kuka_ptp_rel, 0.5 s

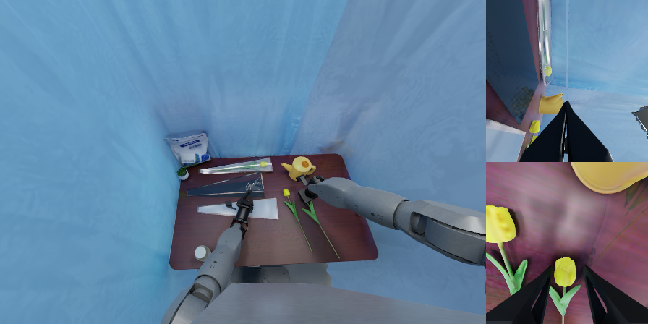R joints -41 -39 89 63 -78 -43 -13, 504 -279 22, 7 -3 -100, 40 -91 5, 51. L joints 0 0 -22 -43 101 7 52, 513 29 81, 95 -30 9, -2 23 97, 0. Torso joints -59. Base. Head 0 60. Camera 161 59 982, 51 0 -86, 0 -100 -1

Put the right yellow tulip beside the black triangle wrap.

R: PTP_REL {A1 0.05, A2 0.00, A3 -0.13, A4 0.17, A5 -0.12, A6 -0.01, A7 -0.16}
R: GRIP(28.6)
L: GRIP(0.0)
